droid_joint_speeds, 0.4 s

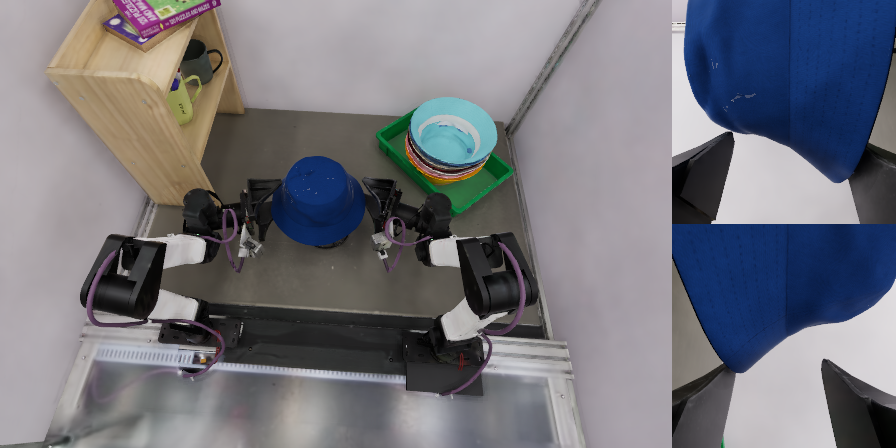R joints 14 91 27 64 -60 -91, 338 -89 194, 28 96 0, 0 0 100, 69. L joints -8 81 20 63 68 90, 303 121 206, 25 -97 0, 2 0 -100, 86. Camera -164 -47 958, 47 3 -88, 7 -100 0

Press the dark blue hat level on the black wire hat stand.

[-0.09, 0.06, 0.01, 0.05, -0.09, -0.01, 0.19, -0.11, 0.10, 0.03, 0.06, -0.11, 0.00, 0.00]
